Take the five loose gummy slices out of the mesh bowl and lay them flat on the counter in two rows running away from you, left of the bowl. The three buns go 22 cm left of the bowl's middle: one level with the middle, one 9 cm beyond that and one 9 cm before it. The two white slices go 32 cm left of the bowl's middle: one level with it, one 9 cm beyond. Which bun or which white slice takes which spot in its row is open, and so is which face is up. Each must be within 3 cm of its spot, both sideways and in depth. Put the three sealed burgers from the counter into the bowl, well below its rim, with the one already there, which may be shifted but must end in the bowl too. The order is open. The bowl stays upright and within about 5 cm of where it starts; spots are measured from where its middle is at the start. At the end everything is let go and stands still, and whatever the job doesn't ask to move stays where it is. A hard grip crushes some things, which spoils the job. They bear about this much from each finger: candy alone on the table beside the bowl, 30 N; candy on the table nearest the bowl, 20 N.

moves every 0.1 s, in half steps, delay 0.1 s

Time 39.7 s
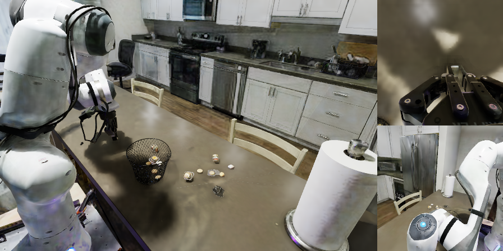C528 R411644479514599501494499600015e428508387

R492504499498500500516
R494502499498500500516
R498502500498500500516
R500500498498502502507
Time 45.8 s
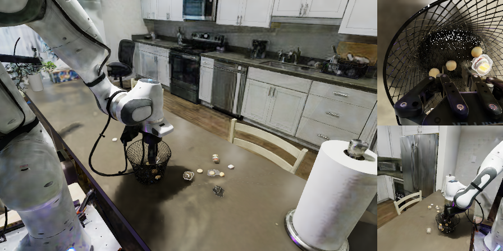C528 R469638419500600500494500600031e414494352

hold
R500506500
R500512500
R500514500
R500518500
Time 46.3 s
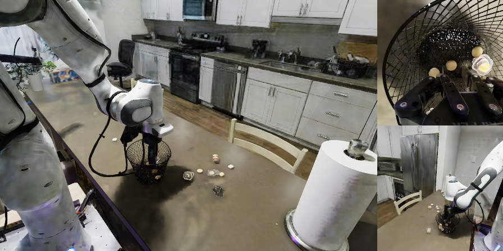C528 R470638419500600500493500600031e414494352

R500520500
R500520500
R500522500
R502522500
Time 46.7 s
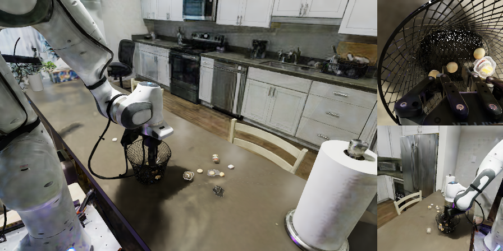C528 R469641419500600501493499600031e416494354

R502520502
R500522502
R500522502
R500518502
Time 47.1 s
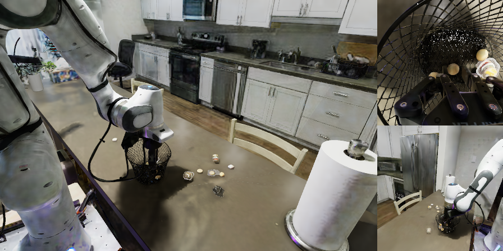C528 R470643419500600501492499600031e419494356

R500514502
R500510502498506500500
R500506502498506500500
R499504504498506500500
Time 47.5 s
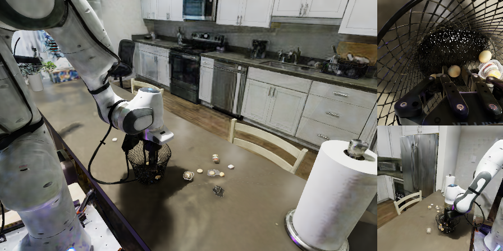C528 R470645419500600500491500600031e421495357

R499502504500506500500
R499500506500506500500
R499500504500506500500
R499500504
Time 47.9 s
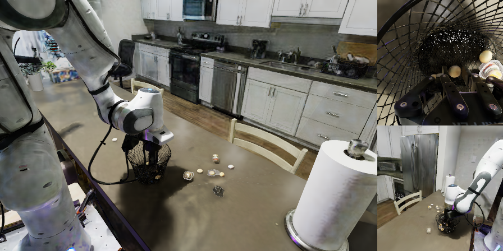C528 R470646419500600500492500600031e421495357

R499500504
R499500504500502500487
R499500504500500500487
R499500504500500500490
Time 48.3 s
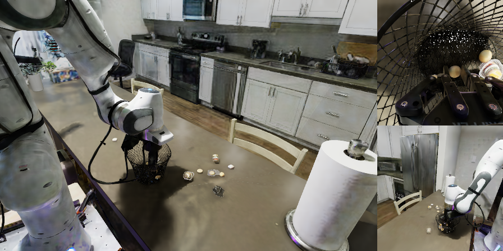C528 R469646419500600500494500600025e421495357

hold
hold
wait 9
R496462501500500500490
R492426503
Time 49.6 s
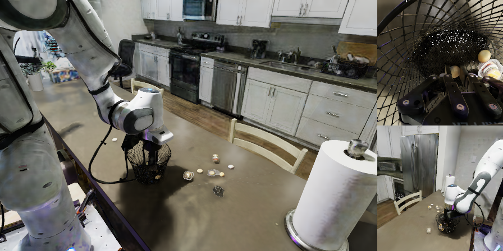C528 R470645420500600500494500600022e419495356

R473386508
R454356514
R420352526502506500490
R393360532502512500490
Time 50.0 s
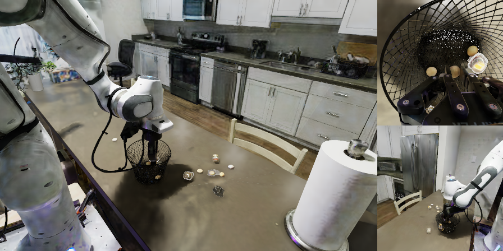C528 R468633422500600499495501600022e412494351

R383394531502516500490
R383426529502518502490
R389450528501518504490
R419470518501512504490
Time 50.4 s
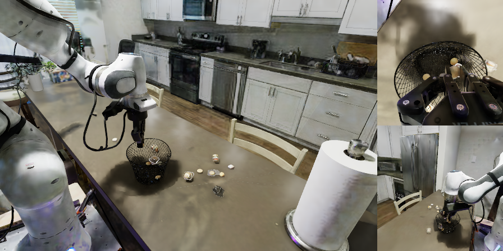C528 R454618428502600499502501600022e397495340

R420482522501512506490
R414490525503514506490
R401494531503516508490
R416492525501512506490
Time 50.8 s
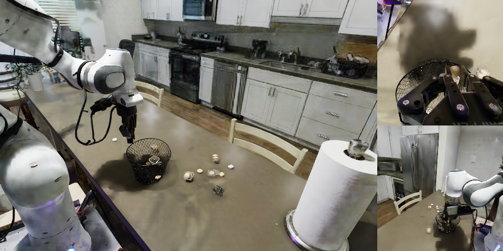C528 R444616432503600499508500600022e394496337

R416500525501512506490
R414510527501514506490
R405520532501514506490
R422518528501512506490
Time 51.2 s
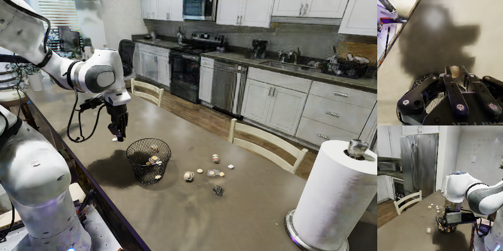C528 R433617435503600499514500599022e393496337

R423530532503512508490
R425542534503514508490
R418554538503516508490
R434544530503512508490
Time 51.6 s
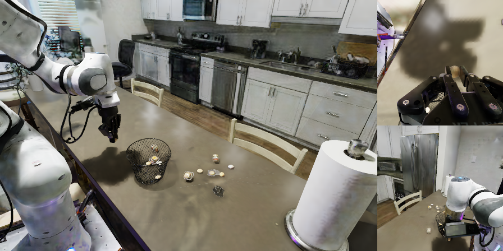C528 R424622439504600499520500598022e393496340

R440554528503512508490
R448560525503514508490
R452566524501514506490
R461564519499512506490
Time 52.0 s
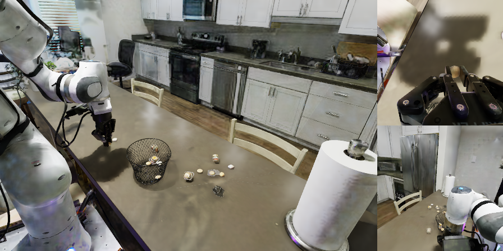C528 R415630442502600500525499597022e397495347

R474558515499510506490
R482550512499508506490
R489542511499506504490
R491536509499506504490
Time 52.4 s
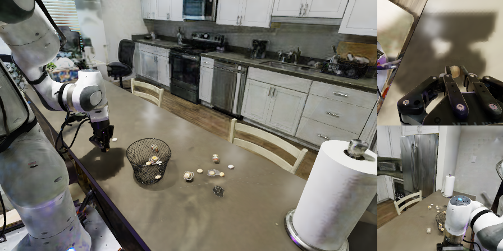C528 R412638444501600500530500596022e404495356

R491528509
R491524507
R491522505
R493522505
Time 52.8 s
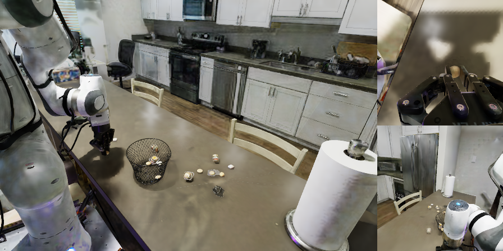C528 R411642444501600499531500595022e409495361

R494522503502504502490
R494516503
R494510501
R496504501
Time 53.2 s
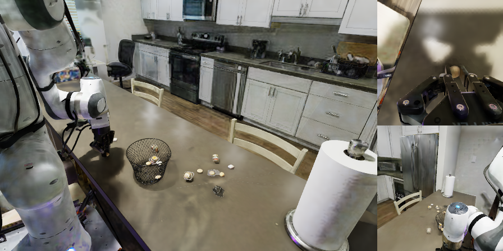C528 R411645445500600500532500595022e412496364

hold
hold
hold
R500502500500500500514
R500502500500500500510
